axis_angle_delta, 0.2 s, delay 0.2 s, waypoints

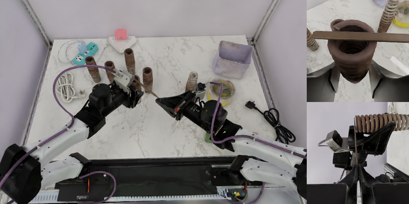R 206 0 264, 65 76 -1, 0 -2 -100, 3. L 297 96 190, 75 -62 -21, -64 -77 0, 48. Camera -184 15 936, 49 1 -87, 2 -100 -1

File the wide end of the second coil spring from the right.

right position: 1.3 -3.3 2.6; rotation: -0.29 0.67 -0.69 1.5; gripper: 0.0
left position: -0.1 0.1 -0.4; rotation: 0.42 0.88 0.23 1.0; gripper: 0.3
